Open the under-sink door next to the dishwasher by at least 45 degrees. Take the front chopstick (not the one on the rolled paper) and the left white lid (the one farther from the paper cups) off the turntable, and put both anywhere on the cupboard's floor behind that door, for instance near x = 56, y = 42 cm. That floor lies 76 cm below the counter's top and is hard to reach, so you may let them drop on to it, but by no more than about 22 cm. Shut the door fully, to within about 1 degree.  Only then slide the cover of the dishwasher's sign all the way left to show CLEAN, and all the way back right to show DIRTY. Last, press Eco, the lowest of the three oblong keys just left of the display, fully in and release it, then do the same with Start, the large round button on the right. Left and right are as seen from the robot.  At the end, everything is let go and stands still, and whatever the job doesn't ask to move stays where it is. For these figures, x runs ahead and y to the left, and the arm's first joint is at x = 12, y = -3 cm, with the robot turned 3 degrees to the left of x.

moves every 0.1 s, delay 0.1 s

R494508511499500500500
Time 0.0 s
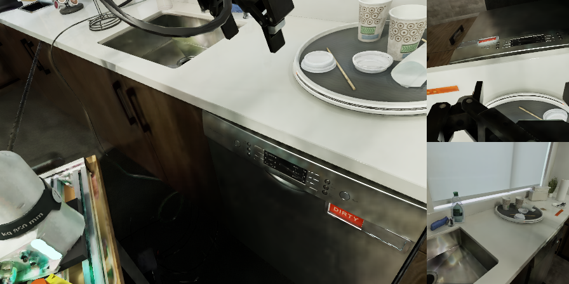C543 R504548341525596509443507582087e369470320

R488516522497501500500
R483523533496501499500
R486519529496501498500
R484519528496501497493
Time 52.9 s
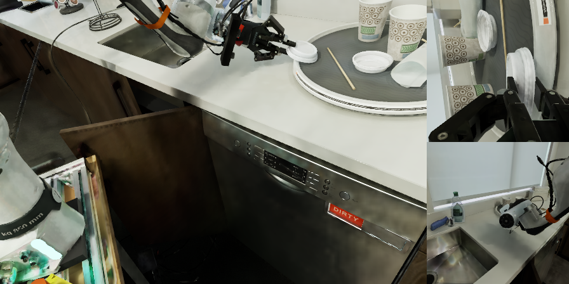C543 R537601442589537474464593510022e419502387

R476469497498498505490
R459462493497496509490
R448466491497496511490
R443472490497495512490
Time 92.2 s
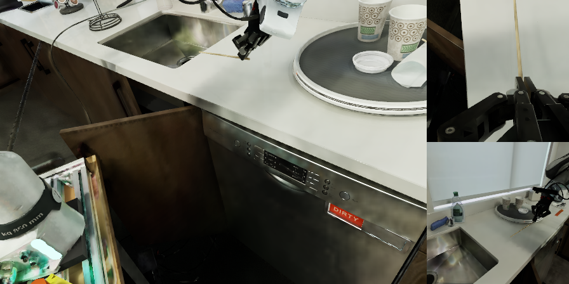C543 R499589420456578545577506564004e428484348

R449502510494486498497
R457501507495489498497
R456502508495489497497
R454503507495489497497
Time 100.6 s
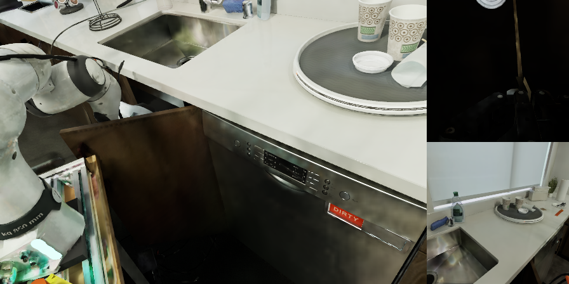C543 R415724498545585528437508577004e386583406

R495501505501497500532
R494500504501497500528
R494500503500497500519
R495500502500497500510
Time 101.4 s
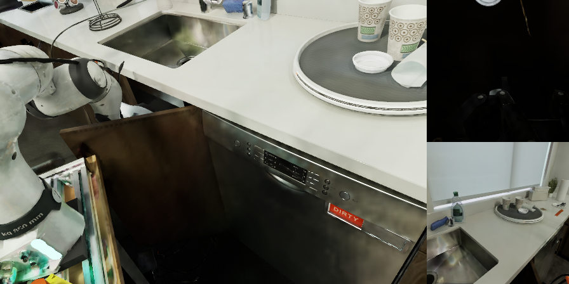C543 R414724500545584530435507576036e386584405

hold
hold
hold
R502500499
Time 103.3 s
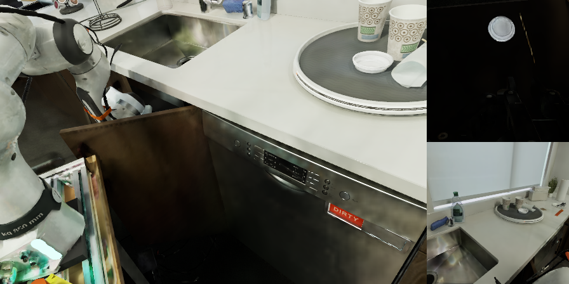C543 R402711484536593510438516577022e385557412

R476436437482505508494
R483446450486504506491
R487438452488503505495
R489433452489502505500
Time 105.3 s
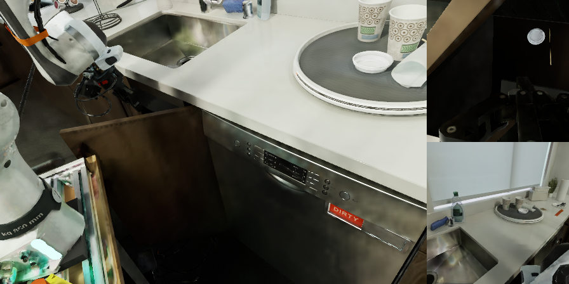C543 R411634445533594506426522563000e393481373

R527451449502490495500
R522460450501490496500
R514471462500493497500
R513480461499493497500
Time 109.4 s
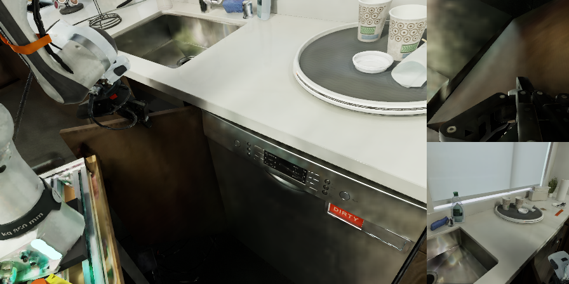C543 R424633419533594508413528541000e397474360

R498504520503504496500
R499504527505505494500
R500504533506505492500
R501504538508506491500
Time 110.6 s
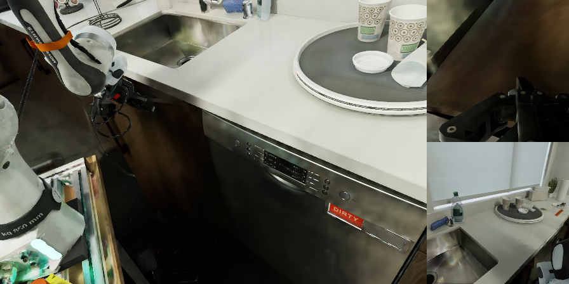C543 R427637439551584519427530562000e396482375

R514505529508505492500
R513503526507504493500
R512502523507503493500
R509501517505502494500
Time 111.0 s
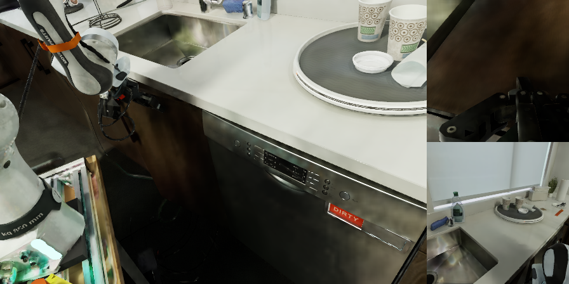C543 R430638446556580523432528568000e397485379

R508501514504501495500
R507500512503501496500
R507500511502501496500
R508500511502501496500
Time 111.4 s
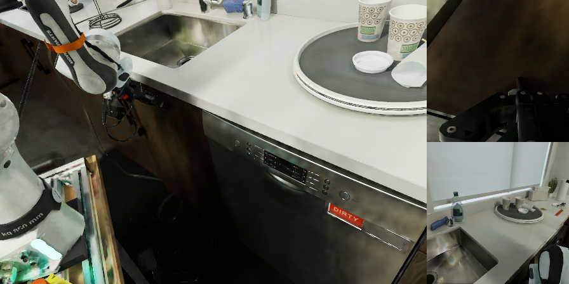C543 R432639449558577525434527570000e397487382

R509499511502500496500
R509499511502500496500
R508499509501500496500
R507499507501500497500
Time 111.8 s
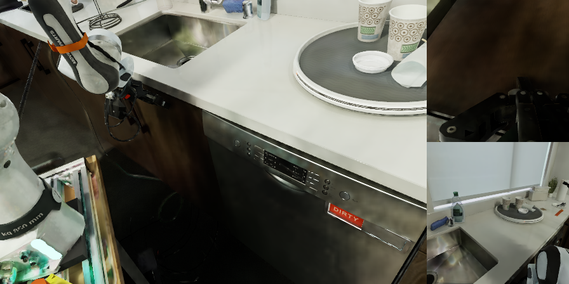C543 R433639451559576526435526571000e397488383

R505498505
R505498505
R505497505
R505497505
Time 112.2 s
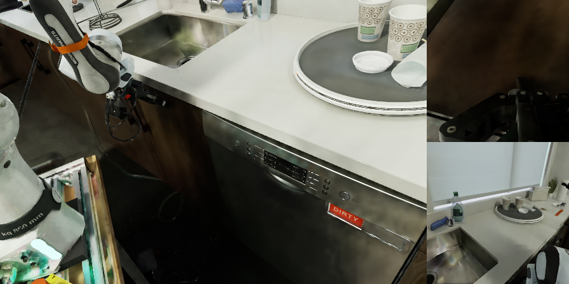C543 R434640451559576526435526571000e397488383

R505497505
R505497505
R505497505
R505497505
R498494492498501501500
R492490479496502504500
R485486466493503507500
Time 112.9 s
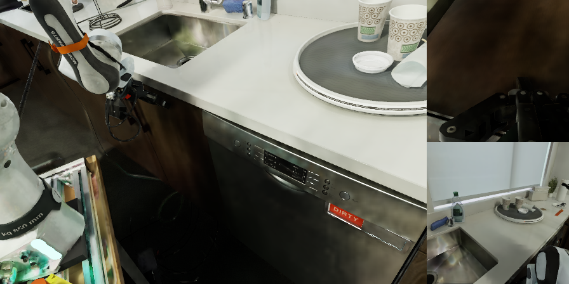C543 R434640451559576526435527571000e397488383

R489480454491503511500
R496474446490504514500
R504470443490504516500
R505474454492503513500
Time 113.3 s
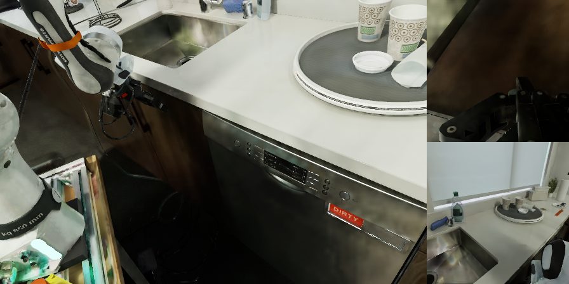C543 R433637443554582518435527572000e397484377

R509475456494502512500
R511478457495502511500
R515479454495503511500
R511482461496502510500
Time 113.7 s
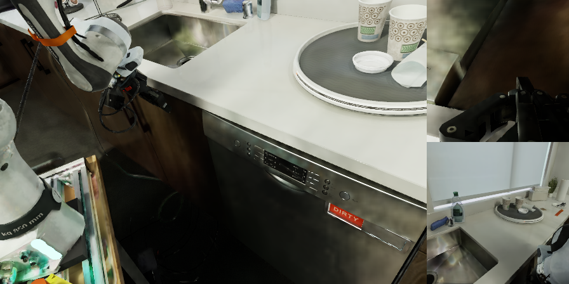C543 R439631433546588511435525572000e399478368

R514481462497502509500
R515481463498502509500
R519481461498502509500
R514483467499501508500
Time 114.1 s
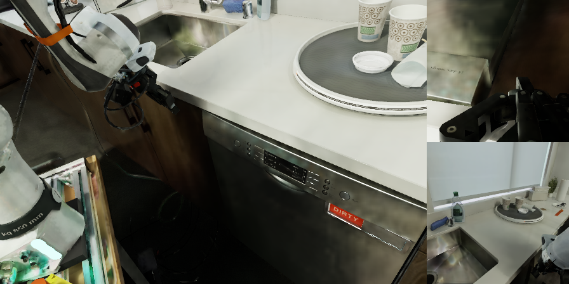C543 R447627424541591506436524573000e401475360

R515484467499501507500
R516484466499501507500
R520484464500501508500
R515486470500501507500
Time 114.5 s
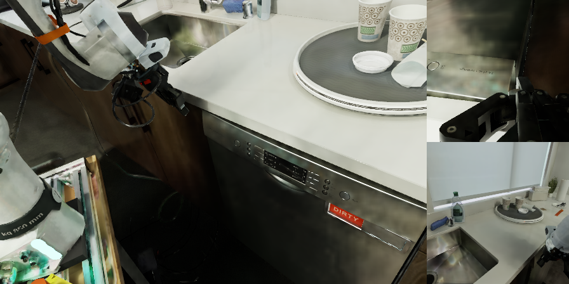C543 R455624416537593503437523574000e402474355

R517486469501501506500
R518487469501501506500
R521487466502501506500
R516489472502500506500
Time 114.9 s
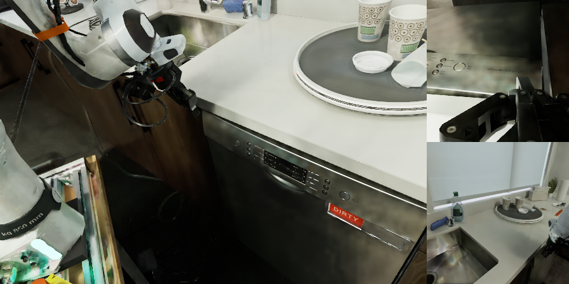C543 R465621407533595500438521575000e402472349

R517489471502500505500
R518489471502500505500
R522489468503501505500
R517491473503501504500
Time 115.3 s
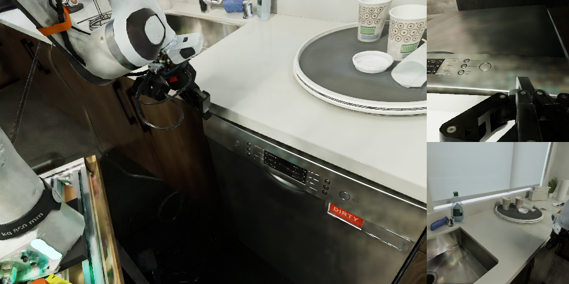C543 R474618399529596499438520576000e403472346

R519491473503500504500
R521492473503500504500
R526492470503500504500
R523492476503500503500
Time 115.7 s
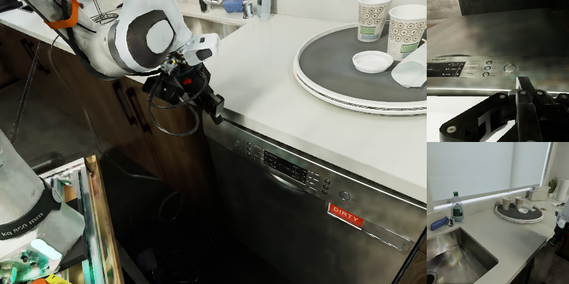C543 R480617392526597499439517577000e403471344

R525494474503500503500
R526496473503500503500
R530498469503500503500
R525500474502500503500
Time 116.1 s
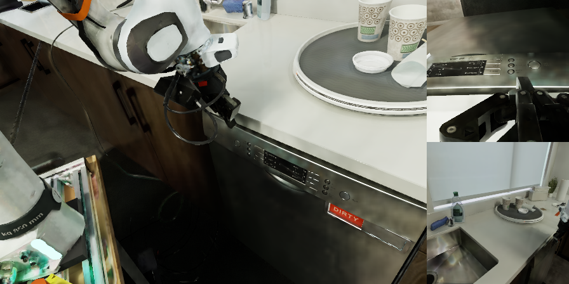C543 R490615383523597501439513578000e404472342

R527502473502500503500
R528504472502500503500
R531505468502500503500
R525504473501499503500
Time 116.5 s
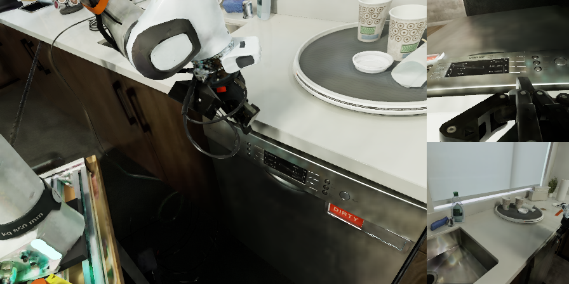C543 R497614376521598503440511579000e407472343

R525506472502499503500
R525508472503499504500
R527510469504499504500
R523509475503499503500
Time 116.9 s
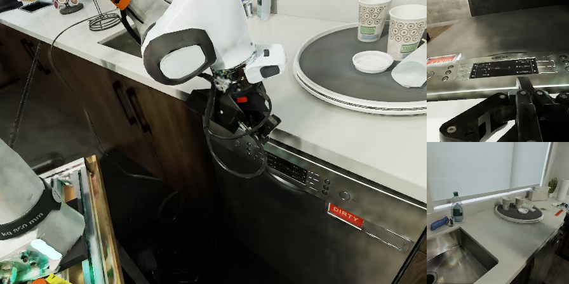C543 R507616366520598504440509579000e412475345

R523511474504499503500
R524513474505499503500
R527515471506499503500
R523513475505499502500
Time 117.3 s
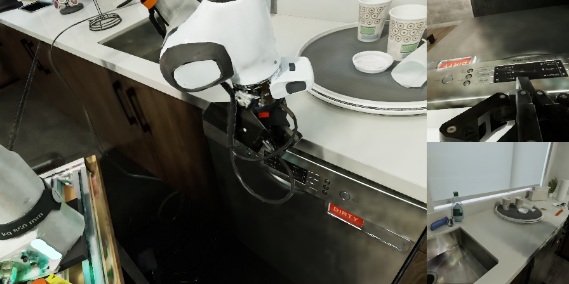C543 R515618357518598507439506579000e418477346

R524516475506498502500
R524518476507498502500
R527520473508498502500
R523517478507498501500e527516484
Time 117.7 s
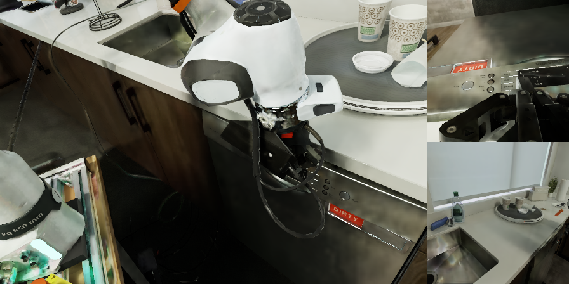C543 R522623348516598510439502579000e426481344

R524519477508498500500e529518481
R525522478509498500500
R528524476510498499500
R524520480509498499500
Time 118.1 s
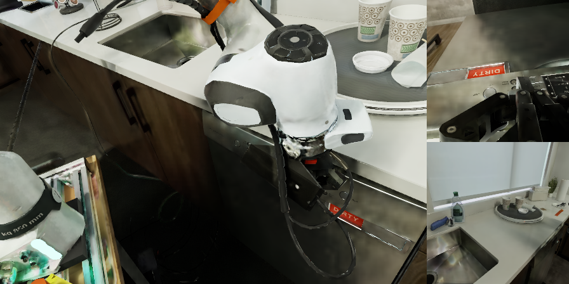C543 R528628340515598516438497578000e434486340

R526522481510497499500
R527525482511497498500
R531527481513497497500
R526523484511497497500
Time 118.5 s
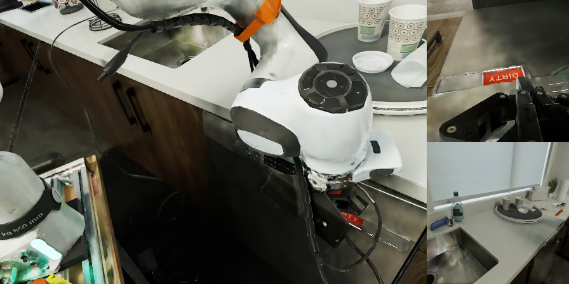C543 R535635333515596523436492576000e442493334

R528526484512497496500
R531527486514497495500
R533529488515497494500
R530525489513497495500
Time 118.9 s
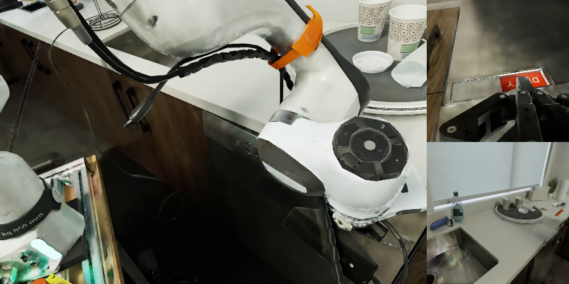C543 R540641328515594531434486574000e448500328

R528524491513497494500
R527520496512498494500
R525516499512498494500
R523513500510498494500
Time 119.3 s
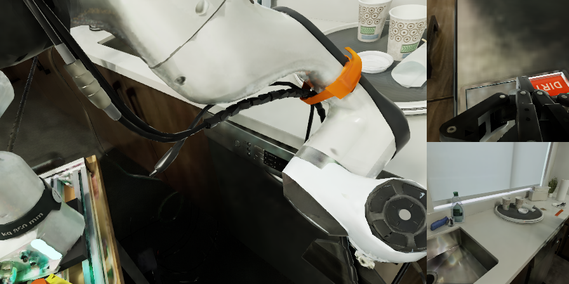C543 R547650323517589542431480570000e454511320

R520510500509499494500
R517508500508499495500
R515506501508499495500
R514504501507499495500
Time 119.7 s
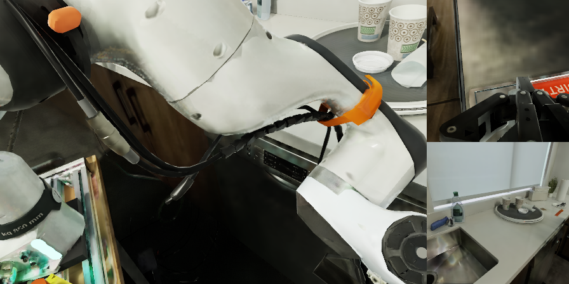C543 R551654322518586547430478567000e456517316

R513504501507500495500
R513504501507500495500
R510502502506500496500
R508500502505500496500
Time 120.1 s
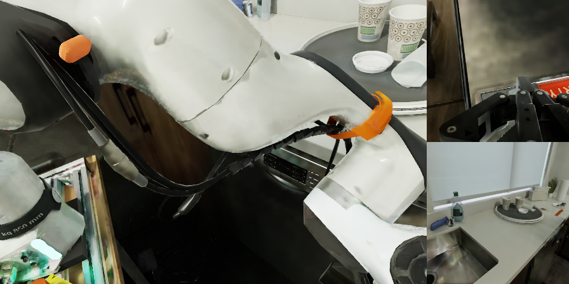C543 R554656322519584550429477566000e458521314

R507498503505500497500
R506496503504500497500
R505496503504500497500
R504496503504500497500
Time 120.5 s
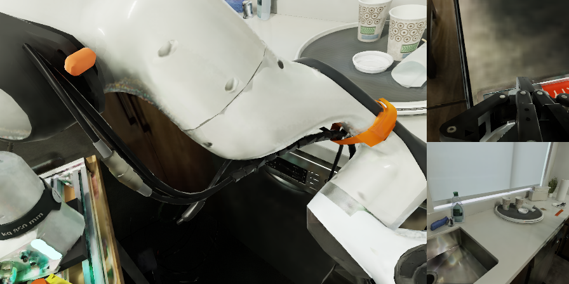C543 R555657322519584551428476566000e458522313

R503497502503500498500
R502498501
hold
hold
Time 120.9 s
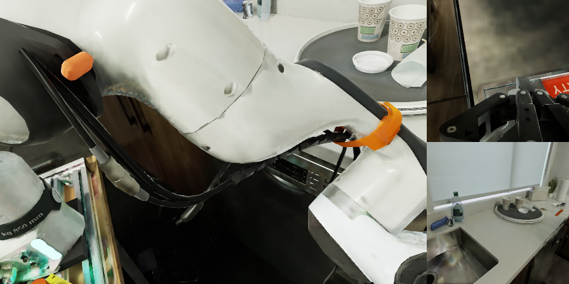C543 R555656322521582554428476565000e458523312

hold
hold
hold
R505500506
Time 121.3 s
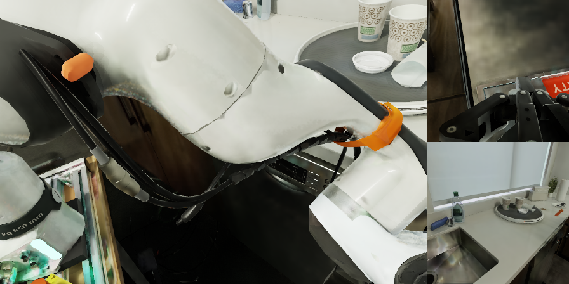C543 R556656323521581554428476565000e458523312

R511500512
R514500515
R514502515
R509502516
R504503516
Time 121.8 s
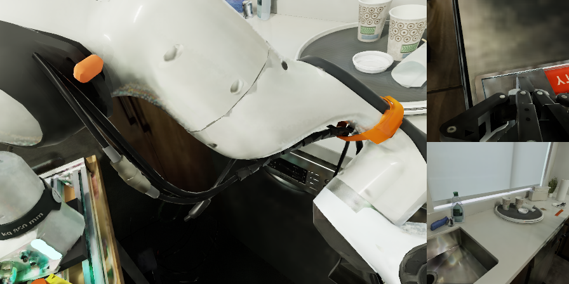C543 R559655326522581555427476564000e459524313

R496501523
R489500529
R482499536
R478497540
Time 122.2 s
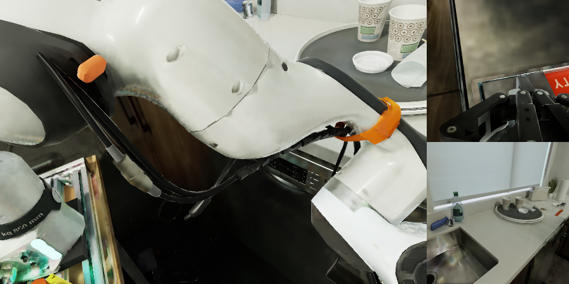C543 R557657327521581555427476564000e459524314

R476493543
R475490544
R475489543
R478488541
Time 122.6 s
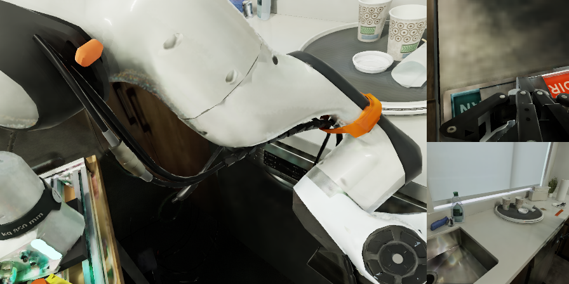C543 R550658333521581554428475565000e458520315

R481488538
R487488532
R490488530
R493488527
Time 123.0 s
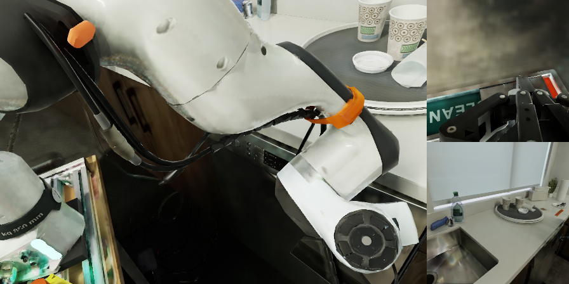C543 R545658338520582554428475565000e456516316

R494488526
R494488526
R494488526
R494488526
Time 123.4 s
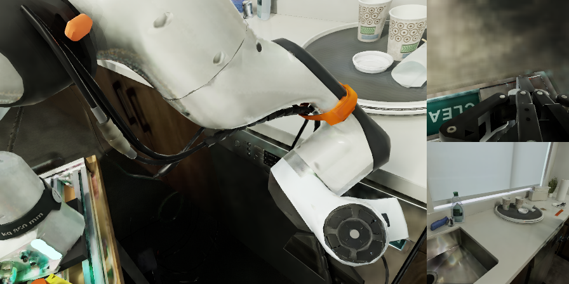C543 R542658340520582554428475565000e456515317

R495488526
R496488525
R497488524
R498488523
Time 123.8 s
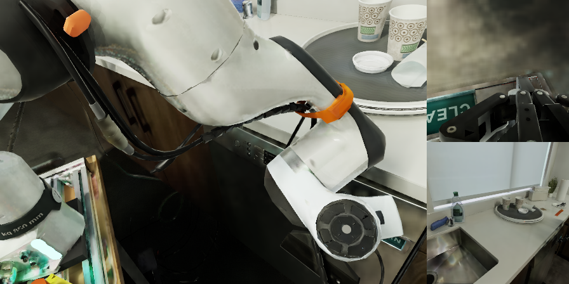C543 R541658341521582554428475565000e455514317

R499488522
R499488522
R499488522
R499488522
R499488522
R507488515
R514489507
R522489500
R529490494
R533492489
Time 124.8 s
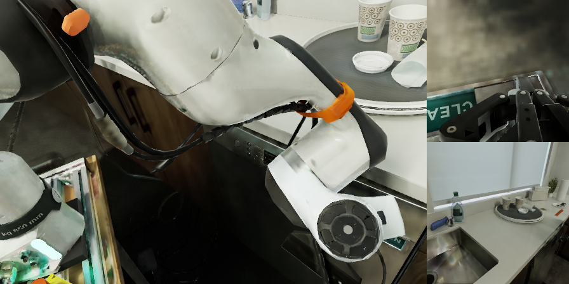C543 R543657340522582554428476565000e455514317

R535495488
R536497487
R536499486
R535499487
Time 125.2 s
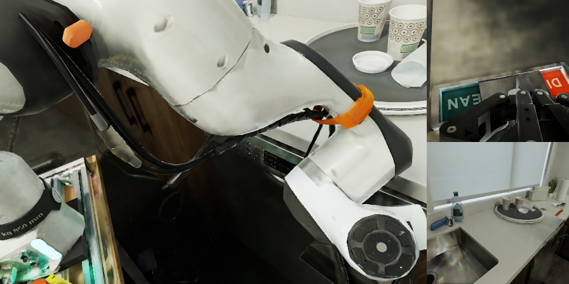C543 R550656333522581554428476565000e457518316

R532499490
R529500493
R522500499
R520500501
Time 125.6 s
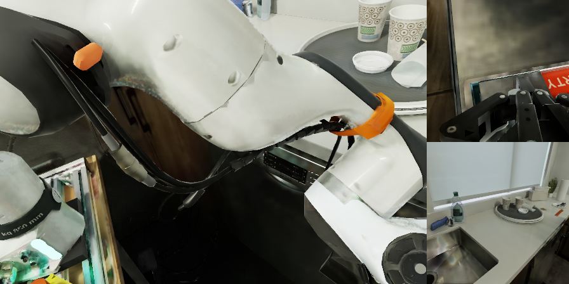C543 R556656328522581554428477565000e458522314

R517500503
R517500503
R518499503
R518498502
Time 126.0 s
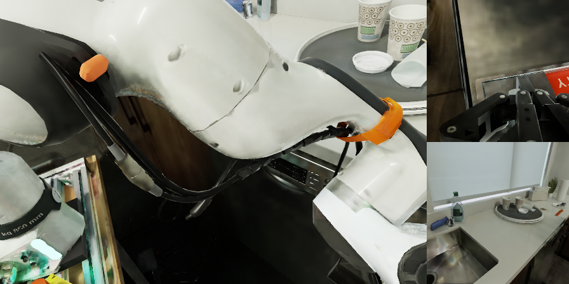C543 R559656326522581554427476564000e459525314

R519498502
R518498503
R516498505
R514497507
